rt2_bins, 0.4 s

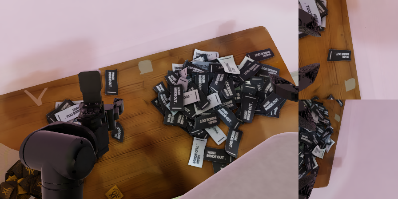R 372 -346 239, 78 20 -60, 25 -97 1, 92. L 471 99 69, 59 -12 -80, -21 -98 0, 60. Camera 154 57 890, 33 -10 -94, -29 -96 0

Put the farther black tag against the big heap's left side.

0 128 128 128 128 128 128 0 144 117 118 128 133 125 93
